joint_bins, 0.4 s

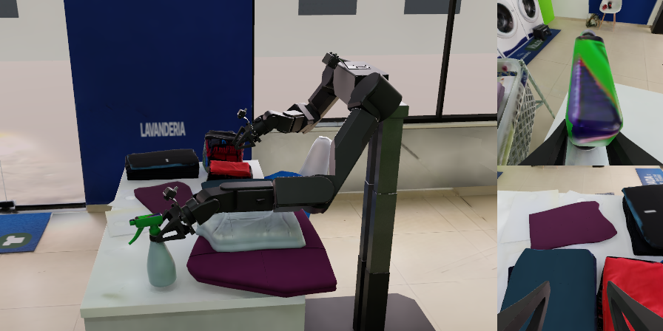R joints -17 46 45 -128 -31 -53 53, 403 -228 203, 82 6 -57, 8 -100 0, 59. L joints 42 -27 -24 54 36 20 -26, 672 434 159, 85 30 -44, 33 -94 1, 36. Camera 552 1788 853, -9 -94 -34, -100 10 0

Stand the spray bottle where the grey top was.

128 128 128 128 128 128 128 153 128 128 128 128 128 128 128 0
